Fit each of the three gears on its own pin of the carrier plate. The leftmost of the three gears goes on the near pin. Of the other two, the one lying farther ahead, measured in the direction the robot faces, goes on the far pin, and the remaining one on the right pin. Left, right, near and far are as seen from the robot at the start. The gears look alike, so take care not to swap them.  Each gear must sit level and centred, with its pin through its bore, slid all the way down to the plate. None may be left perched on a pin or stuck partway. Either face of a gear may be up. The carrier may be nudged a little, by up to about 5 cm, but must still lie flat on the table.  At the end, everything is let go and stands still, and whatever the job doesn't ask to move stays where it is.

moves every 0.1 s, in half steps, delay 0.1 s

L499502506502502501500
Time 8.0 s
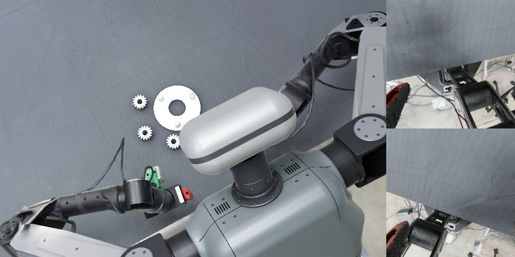C576 R546818315480596482572528563092 L489822273530595501589471535093

L499506522505510503500
L497514548512518507500
L495520572520526509500
L495522590523532512500
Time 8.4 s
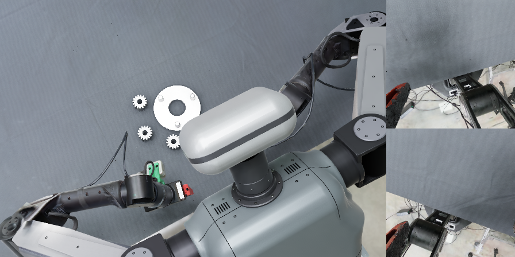C576 R546818315480596482572528563092 L488825281527596505594473522092

L494522599524536515500
L496520609525538518500
L498516610524538519500
L500510606524538519500
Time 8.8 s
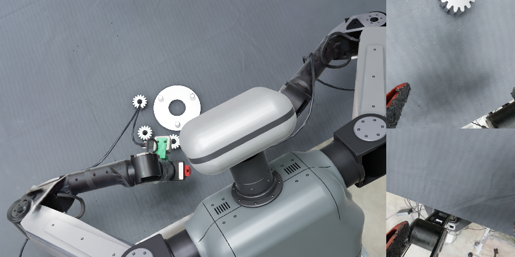C576 R546818315480596482572528563092 L486830298518597514598482496092

L503506597520536518500
L502502581517530516500
L503498563511522513500
L504498539507512508500
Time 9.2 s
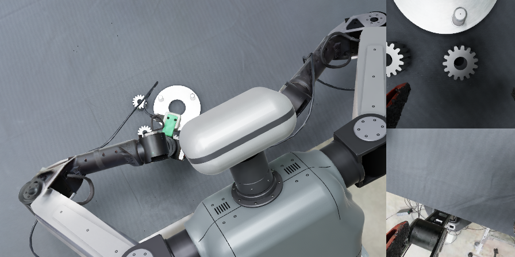C576 R546818315480596482572528563092 L485832315510597523596497471092

L504496518504504502500
L504496505
hold
hold
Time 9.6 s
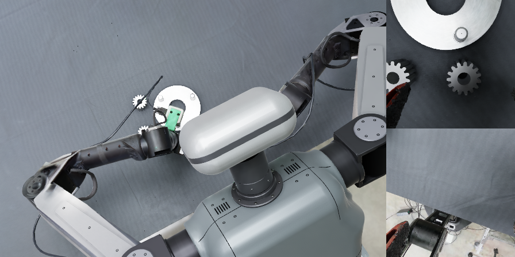C576 R546818315480596482572528563092 L485832319508597525595500468092

hold
L507506504500502500488
L512512507500500500488
L512510504500500500493
L510514499498500499487
L505516498498500499488
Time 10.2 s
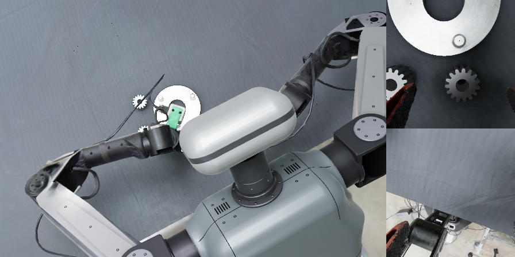C576 R546818315480596482572528563092 L486833321508596525595500468078

L505518498500500500494
L505516498500500500488
L505516496498500499488
L504516497498500499493
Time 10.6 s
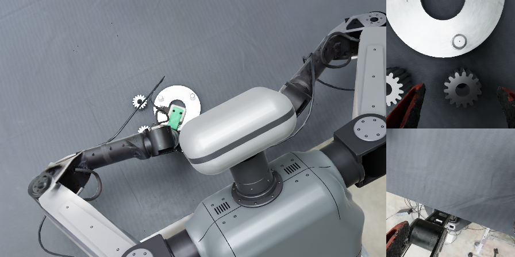C576 R546818315480596482572528563092 L486836321508597525595500468059

L504514497
L504514497
L504512497
L505512496
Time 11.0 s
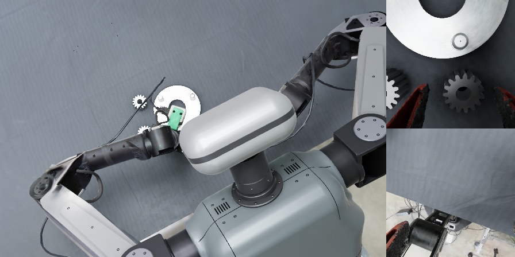C576 R546818315480596482572528563092 L486837321508597525595500468057

L505512496
L504512497
L504510497
L502510496
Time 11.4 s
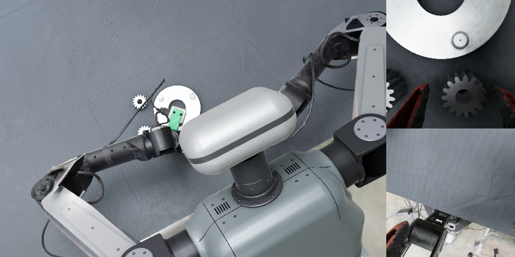C576 R546818315480596482572528563092 L486839321508597525595500468057

L504510497
L502510496
L502512496
L502512496
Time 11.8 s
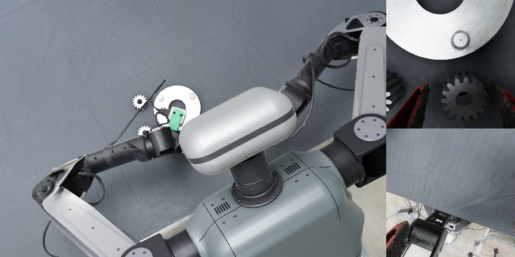C576 R546818315480596482572528563092 L487841321508597525595500468057

L502510496
L502506496
L502504496
L501504498
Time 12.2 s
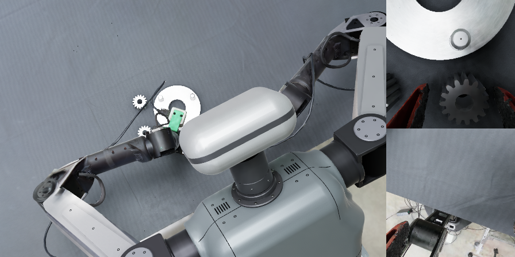C576 R546818315480596482572528563092 L487842321508597524595500468057

L501502498
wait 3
L501500498500500500460
L501500498500500500460
L500500500500500500460
L500500500500500500460
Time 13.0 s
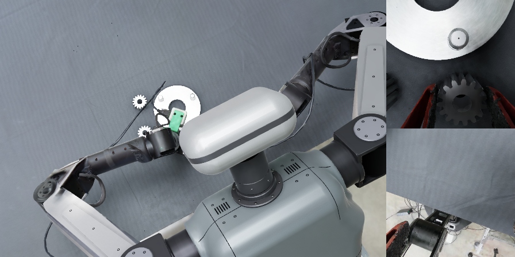C576 R546818315480596482572528563092 L487842321509597524595500468042

L500500500500500500460
L500500500500500500460
L500488500
L500476500
L500470500
L498462508
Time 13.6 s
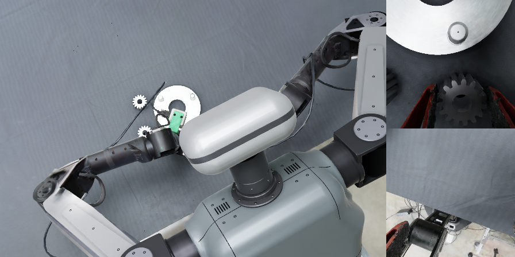C576 R546818315480596482572528563092 L487841319508597523595499469042

L498466508
L498464508
L499464506
L500460509
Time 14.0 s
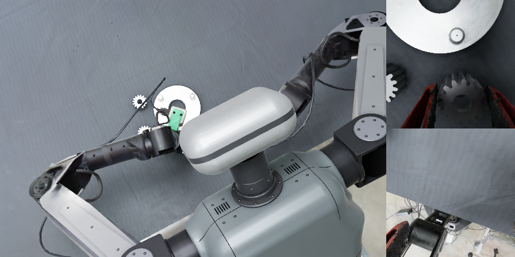C576 R546818315480596482572528563092 L487835319508597523595499469042

L500460509
L500464509
L501478507
L501488507
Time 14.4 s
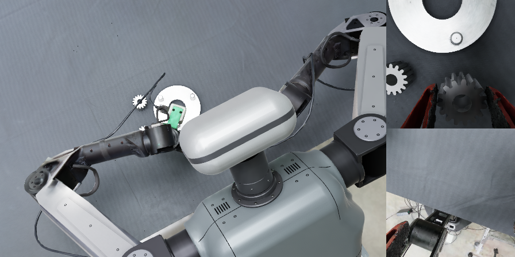C576 R546818315480596482572528563092 L487830320508597524595500469042

L503494504
L503494504
L503494504
L503494504
L503494504
L501496503
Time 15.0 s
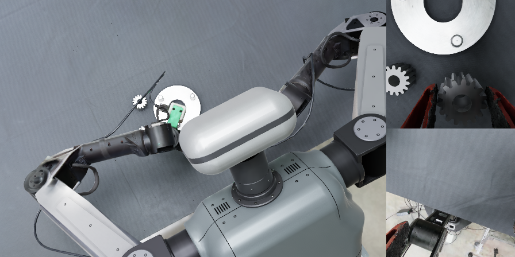C576 R546818315480596482572528563092 L487829320508597524595500468042

hold
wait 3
L505502512
L517506545
L533510586
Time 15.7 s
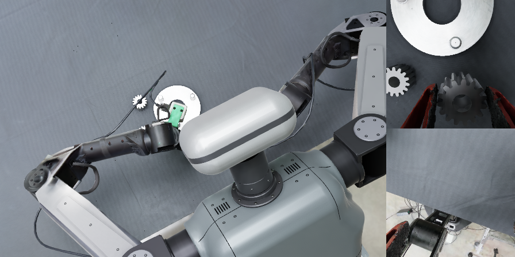C576 R546818315480596482572528563092 L487829322508597524595500468042

L549506615
L560500621
L560494605
L546492570
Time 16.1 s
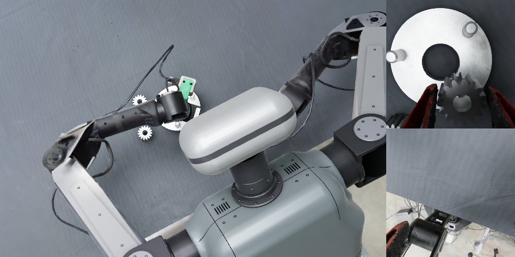C576 R546818315480596482572528563092 L494831342508597524595500469042

L526494532
L511498508
L501500503
hold
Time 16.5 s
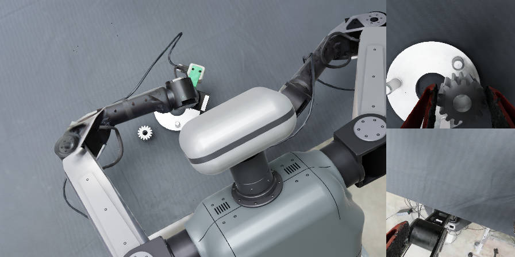C576 R546818315480596482572528563092 L499830348508597524595500468042

hold
L500502504
L501502510
L503504511
L504502509
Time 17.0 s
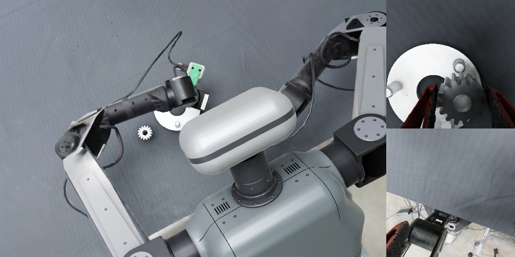C576 R546818315480596482572528563092 L499831349508597524595500468042

L504502509
L504502509
L504502509
L505502507
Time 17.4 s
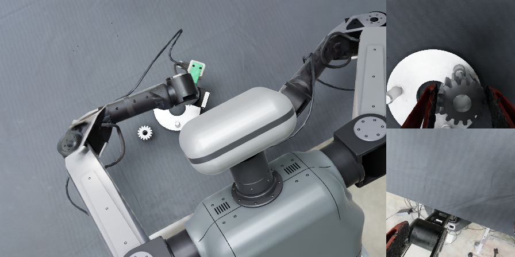C576 R546818315480596482572528563092 L499831351508597524595500468042

L504502509
L504504509
L504504509
L505502507
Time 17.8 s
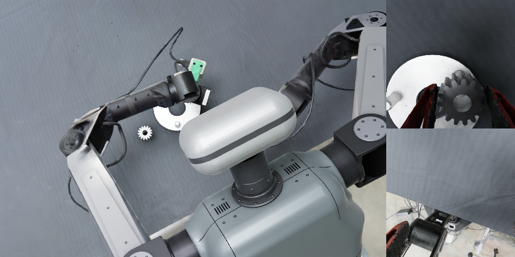C576 R546818315480596482572528563092 L500832352508597524595500468042

L505502507
L504502505
hold
hold
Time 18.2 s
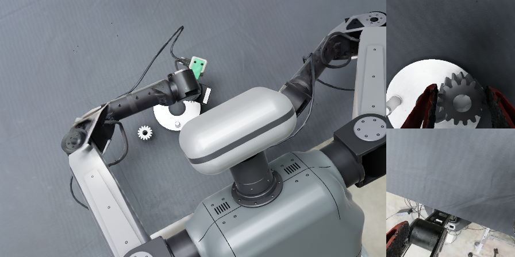C576 R546818315480596482572528563092 L500832353508597524595500468042

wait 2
L500504500
L499506502
L500508500
L501508498
L503510499
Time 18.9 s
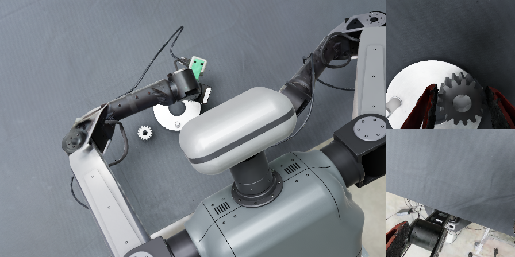C576 R546818315480596482572528563092 L500833354508597524595500468042

L502510501
L502510501
L502510501
L501510498
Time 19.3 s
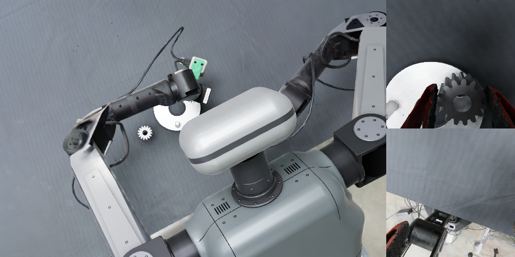C576 R546818315480596482572528563092 L500834354508597524595500468042

L501506498
hold
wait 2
L500508500
L500514500
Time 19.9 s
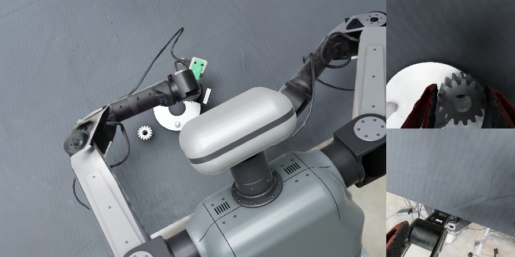C576 R546818315480596482572528563092 L500835354508597524595500468042

L501516498
L501516498
L501516498
L501516498
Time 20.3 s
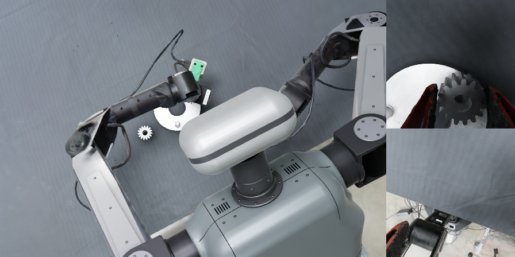C576 R546818315480596482572528563092 L500838354508597524595500468042

L501514498
L503510499
L501506498500500500514
L501502498500500500512
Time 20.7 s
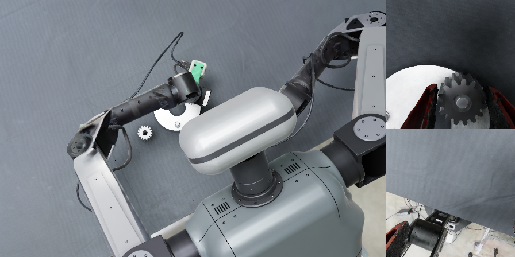C576 R546818315480596482572528563092 L500840354508597524595500468042

L501502498500500500510
hold
hold
hold
L498490499500500500511
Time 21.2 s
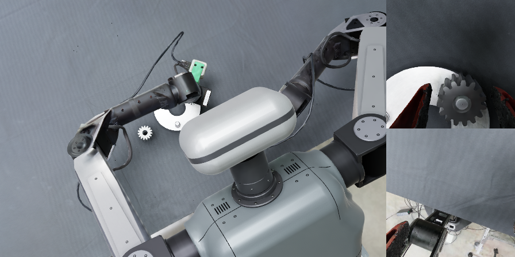C576 R546818315480596482572528563092 L500840354508597525595500468053

L498478499500500500511
L497470501500500500506
L496466503
L495470502
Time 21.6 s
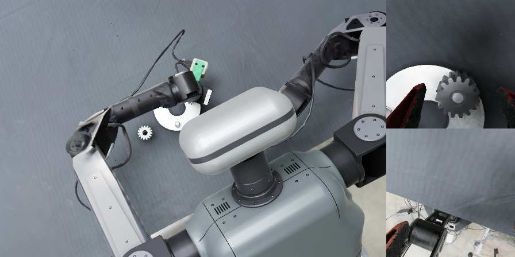C576 R546818315480596482572528563092 L501836354509597525595499467063

L495470502
L494470499
L493466501
L495466502
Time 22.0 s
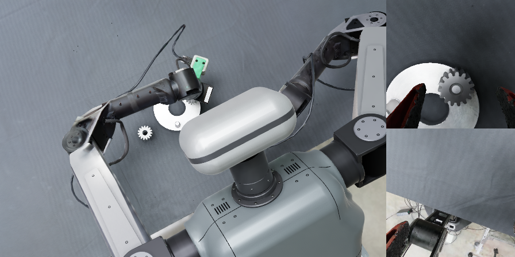C576 R546818315480596482572528563092 L501831354509597525594499467063

L494472503
L495484502
L496494500
L497498496
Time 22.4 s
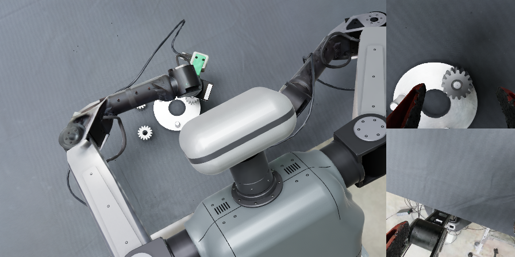C576 R546818315480596482572528563092 L501827355509596525594500467063

L497500496
L496500498
L495500497
L496500498
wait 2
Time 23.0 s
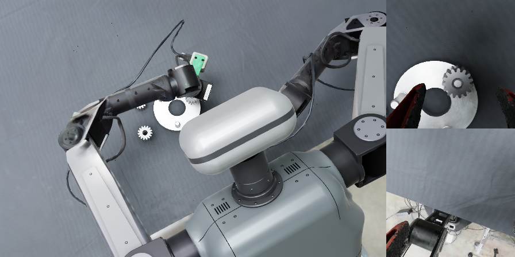C576 R546818315480596482572528563092 L501827354509597525595500468063

hold
L496500500
L489502499499506502500
L476506498497512501500
L465510497496516503500
L452514497496518503500
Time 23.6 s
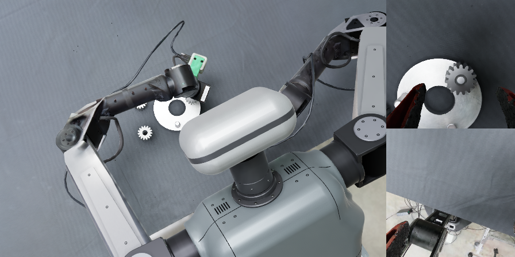C576 R546818315480596482572528563092 L499827353510597523592500461063

L445516497496522503500
L434516496497524501500
L429516496497524501500
L423516495497524501500
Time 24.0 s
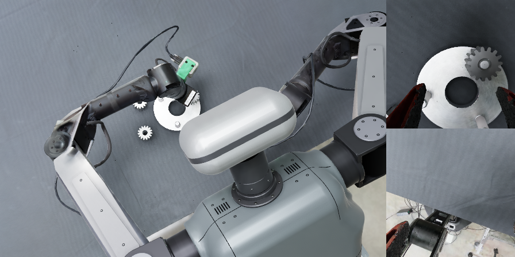C576 R546818315480596482572528563092 L489830352513597518583500444063

L423514495498526499500
L424512493499524497500
L424510493501522498500
L430508492503520499500
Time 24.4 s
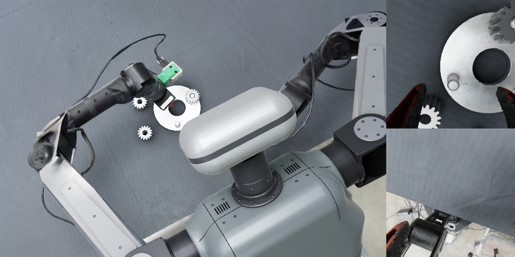C576 R546818315480596482572528563092 L477832351517597514569498427063

L436506493504518497500
L442506494504516497500
L448506495503512499500
L462504495503508499500
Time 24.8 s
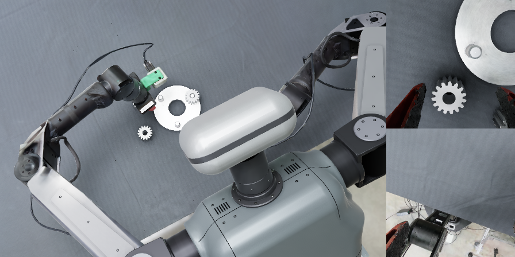C576 R546818315480596482572528563092 L466833349521597514557499418063

L478502499
L488500501
L496500503
hold
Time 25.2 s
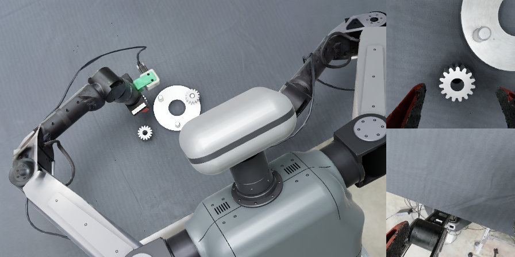C576 R546818315480596482572528563092 L462834349522597514555500417063

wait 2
L501508503
L502514505
L503514504
L506516501
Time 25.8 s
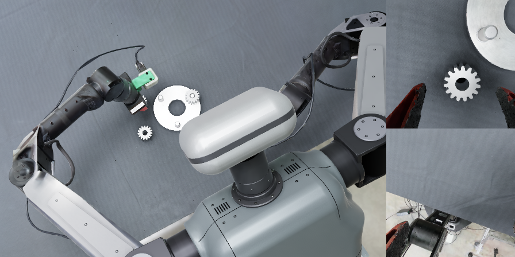C576 R546818315480596482572528563092 L461834350521597514556500417063

L507516499
L505518498
L505516498
L504514500500502500494
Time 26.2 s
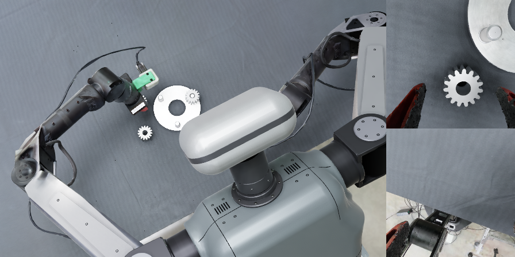C576 R546818315480596482572528563092 L462836350521597514556500417063

L504514500500502500494
L503514499
L505514498
L505514498
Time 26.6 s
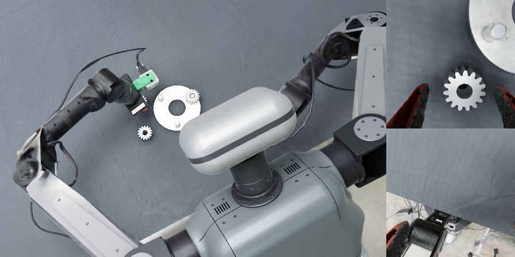C576 R546818315480596482572528563092 L462838350522597514555500417058

L505510498
L505510498
L504512500
L504514500
